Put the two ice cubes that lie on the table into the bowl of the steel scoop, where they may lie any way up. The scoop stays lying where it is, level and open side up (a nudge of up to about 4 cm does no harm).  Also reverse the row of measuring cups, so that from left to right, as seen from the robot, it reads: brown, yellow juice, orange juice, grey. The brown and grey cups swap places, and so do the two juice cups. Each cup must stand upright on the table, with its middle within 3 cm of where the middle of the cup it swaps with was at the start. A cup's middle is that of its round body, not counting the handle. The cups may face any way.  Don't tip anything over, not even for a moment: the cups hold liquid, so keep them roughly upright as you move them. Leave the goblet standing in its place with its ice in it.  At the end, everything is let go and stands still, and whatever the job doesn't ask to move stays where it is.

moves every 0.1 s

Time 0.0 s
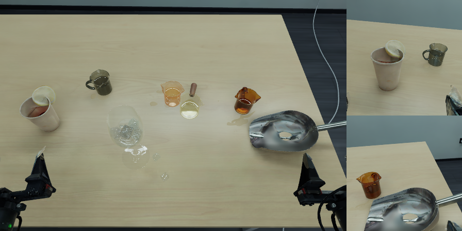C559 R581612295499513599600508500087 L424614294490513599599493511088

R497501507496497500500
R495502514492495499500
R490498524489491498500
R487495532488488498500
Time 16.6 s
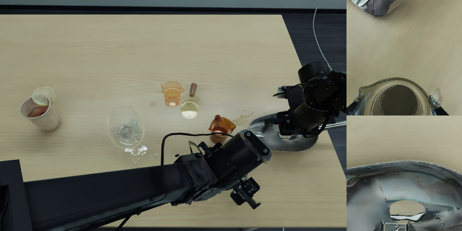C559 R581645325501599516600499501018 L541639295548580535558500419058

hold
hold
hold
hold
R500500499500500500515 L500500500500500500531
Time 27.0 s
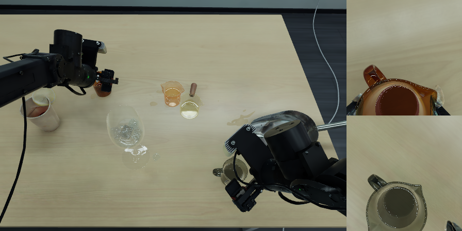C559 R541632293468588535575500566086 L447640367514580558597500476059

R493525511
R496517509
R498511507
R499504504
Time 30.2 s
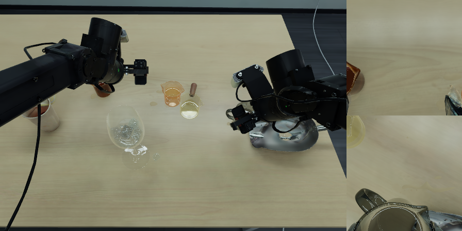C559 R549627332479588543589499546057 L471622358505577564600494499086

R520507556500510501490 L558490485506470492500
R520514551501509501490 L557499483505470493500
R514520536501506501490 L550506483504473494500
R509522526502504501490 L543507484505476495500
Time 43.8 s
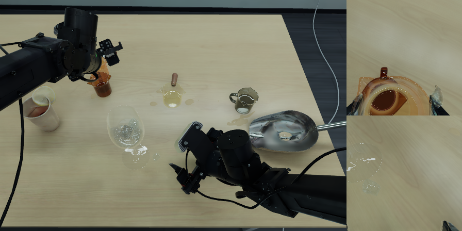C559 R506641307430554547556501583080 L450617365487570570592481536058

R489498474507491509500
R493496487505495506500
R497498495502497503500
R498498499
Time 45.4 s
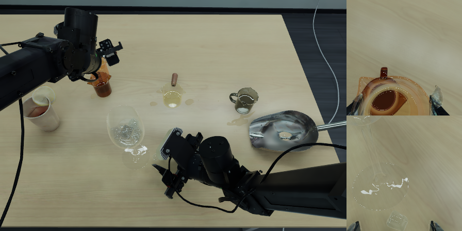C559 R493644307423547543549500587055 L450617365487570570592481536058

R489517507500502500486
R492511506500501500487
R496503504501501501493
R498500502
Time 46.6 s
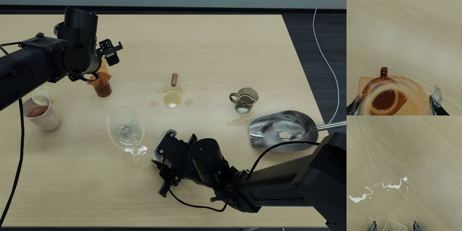C559 R490648309424547544550500587029 L450617365487570570592481536058

R500499500500500500486
R500499500500500500486
R500500500500500500487
R500500500500500500493
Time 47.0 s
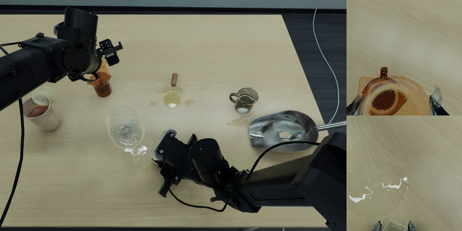C559 R490648309424547544550500587021 L450617365487570570592481536058

R500500500500500500493
R502490500500500500493 L507496496
R504480500500501499490 L514491492500499500490
R521476501498505497490 L527485485
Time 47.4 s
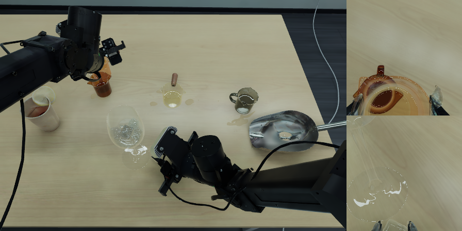C559 R491643309424547545551500586021 L454615364487570570592481535058

R538481502496509493490 L534482480499498499490
R558492503492515490490 L543480475
R568498503491517489490 L548479472
R574503504489518489490 L554481473
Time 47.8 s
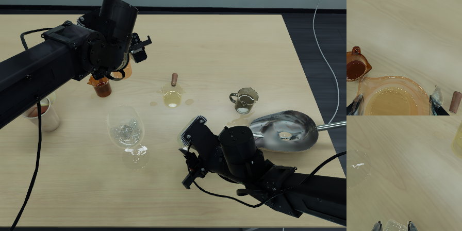C559 R512637311438558553565500576021 L472604356488569571591479535058

R574503505489518489490 L556485475499500501490
R573504507488517490490 L557499479498501502490
R572505508488516490490 L558510481497501503490
R571503511488515491490 L557522483497500502490
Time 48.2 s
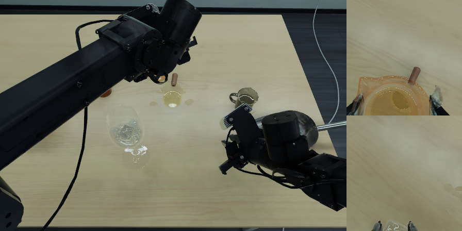C559 R540637316460572557582500558021 L496601350491568572592479532058

R568501513489514493490 L555531483497498502490
R565503513489513494490 L546545487498497502490
R562506512489512495490 L537554490499496503490
R548515508490508496490 L523559496499496503490
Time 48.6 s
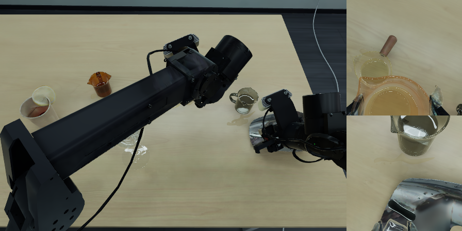C559 R565637323476581554591500541021 L515617346490570571592481533058

R536521505492506497490 L514559499500496502490
R517522501495502499490 L505551502501497501490
R505518500 L501544502
R499510501 L499531502
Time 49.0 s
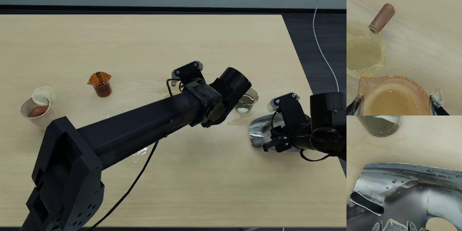C559 R571644324480584550593500537021 L518635346488570570592481535058

R499505500 L498522502
R499502501 L496513501
R499502500 L496508500
R499502499 L496506499
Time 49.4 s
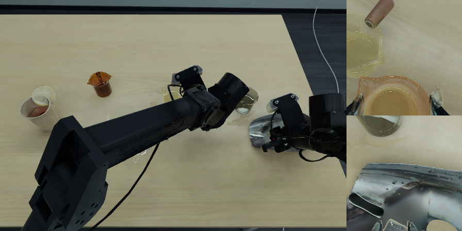C559 R571645324480584551593500537021 L518638347489570571592479535058

L495506499
L495506499
L496506499
L496506499
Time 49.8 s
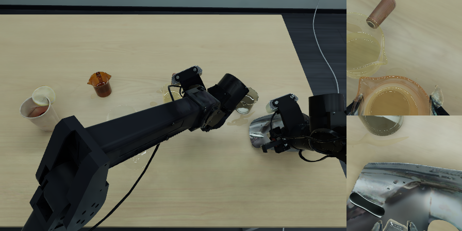C559 R571645324479584550593500538021 L518638347488569571592480535058

L497504499
L498502499
hold
hold
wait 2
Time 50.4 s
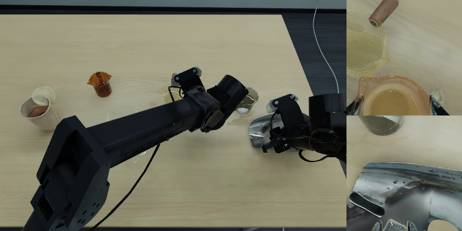C559 R571645324479584550593500538021 L517639347487569571592481535058

R500500500500500500514 L500500500500500500524
R500500500500500500513 L500500500500500500524
R500500500500500500509 L500500500500500500517
hold
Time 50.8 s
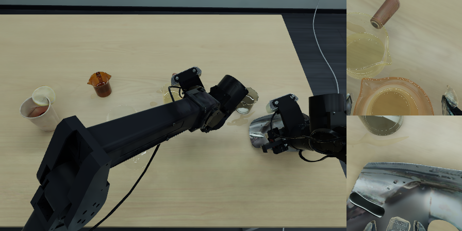C559 R571645324479584550593500538032 L517639347486569571592482536081

hold
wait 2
R500491500 L502493496
R500481500 L502486493
R500465500 L503474488
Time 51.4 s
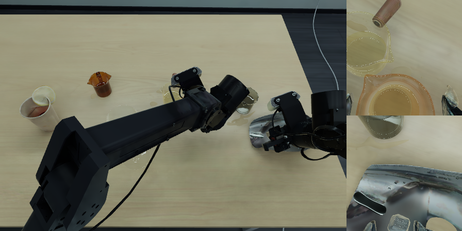C559 R571641324479584550593500538032 L517637346486570570592482536081

R500456500 L504463485
R500453498 L503458483
R500454496 L501460483
R500463496 L499468486
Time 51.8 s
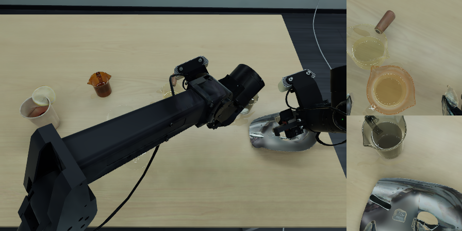C559 R571625325479583552593500538032 L519624341487569571592481535081

R500471496 L498474489
R500485496 L498485493
R500494497 L498492496
R500498498 L499496498
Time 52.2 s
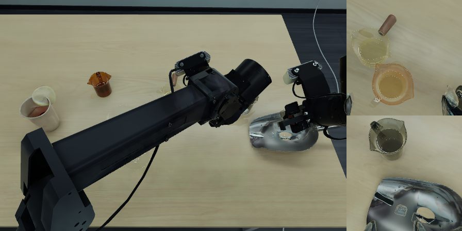C559 R571618325479584550593500538032 L519619338487570571592481536081

R500498499 L499496499
R500498499 L499496499
R500497499 L499497499
R500498500 L500497499
R500498500 L500498499
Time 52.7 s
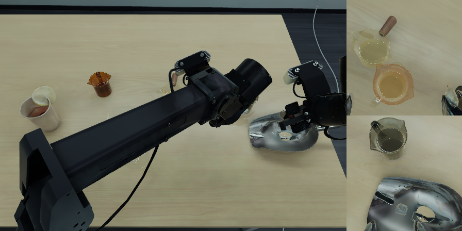C559 R571618324479584550593500538032 L519618338486569571592482536081

hold
hold
hold
hold
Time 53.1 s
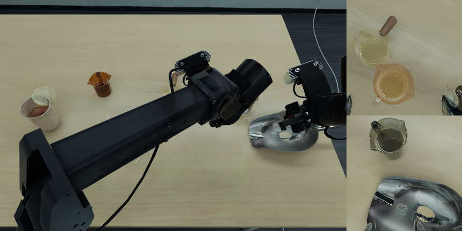C559 R571618324479584550593500538032 L519618338486569571592482536081

hold
hold
hold
hold
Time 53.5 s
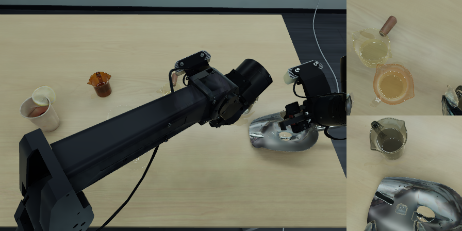C559 R571618324479584550593500538032 L519618338486569571592482536081

hold
hold
hold
hold
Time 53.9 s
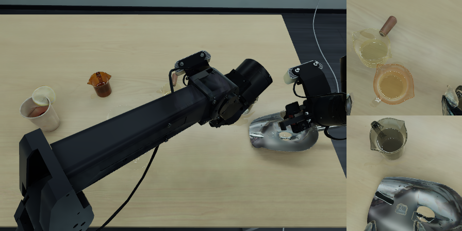C559 R571618324479584550593500538032 L519618338486569571592482536081

done
